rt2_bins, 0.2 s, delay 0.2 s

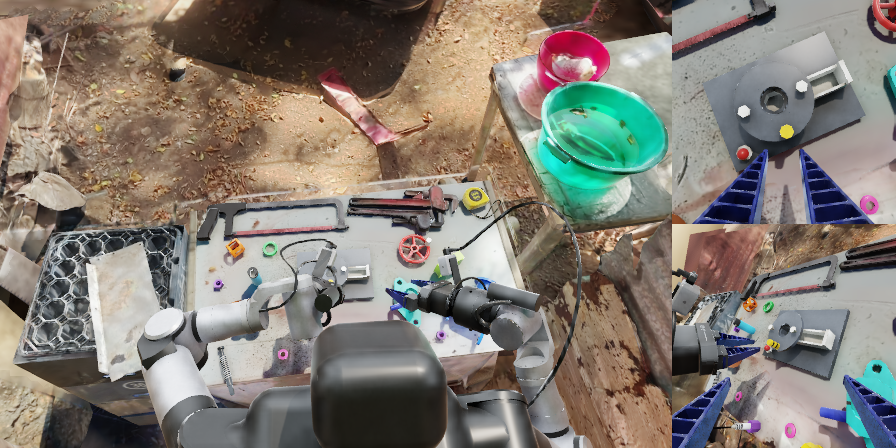R 340 -148 189, 54 69 -47, 37 -70 -61, 103. L 377 37 113, 46 -19 -87, -39 -92 0, 31. Camera 18 17 1204, 44 -1 -90, -6 -100 -2

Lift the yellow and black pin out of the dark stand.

0 128 128 128 128 128 128 0 134 124 118 128 128 130 179
